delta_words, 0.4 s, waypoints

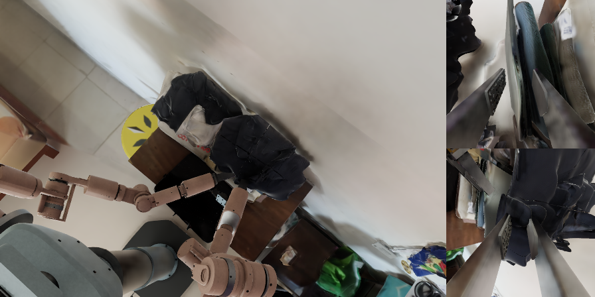R 64 1317 182, 29 59 75, 22 -80 55, 21. L 39 1485 247, 93 13 35, -16 99 6, 36. Camera 1608, 0 98 22, 100 0 0

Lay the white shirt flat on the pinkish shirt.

R left 3 up 1 away 2 tipaway 1 tipright 1 close 21 L up 18 away 2 tipnear 1 close 36
